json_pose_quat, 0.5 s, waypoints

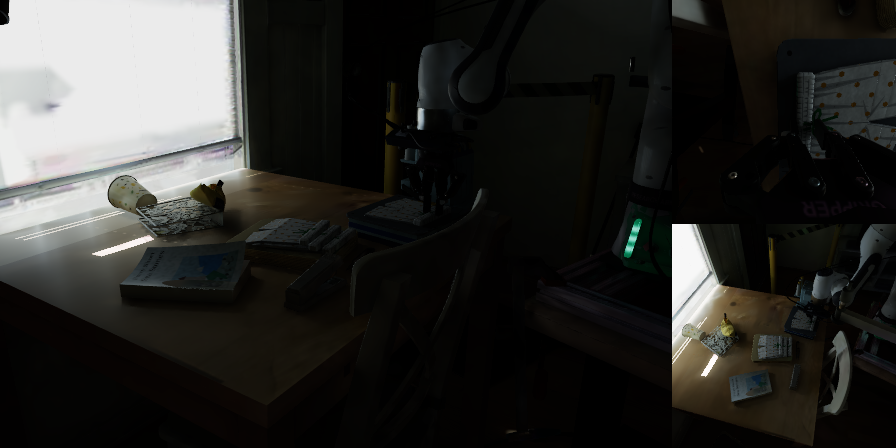R 375 203 73, 0 0 -100, 98 18 0, 27. Camera -438 1104 449, 75 -58 -33, -62 -79 0
{"arm": {"position": [0.375, 0.203, 0.073], "rotation": [0.001, -0.639, -0.769, 0.001], "gripper": 0.027}}

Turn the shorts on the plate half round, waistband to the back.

{"arm": {"position": [0.379, 0.194, 0.097], "rotation": [0.001, -0.637, -0.771, 0.001], "gripper": 0.038}}
